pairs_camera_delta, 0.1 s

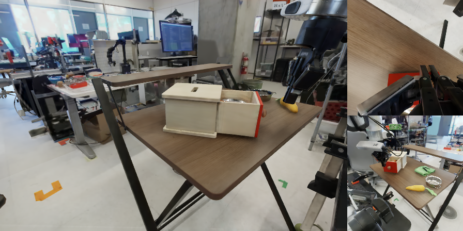R 285 -43 412, -14 90 42, -32 36 -88, 7. Camera 229, -3 -92 -38

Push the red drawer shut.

position x=-7 y=+35 z=+26 rotation rx=+0.8 ry=+0.0 rz=+0.0 grip=+1
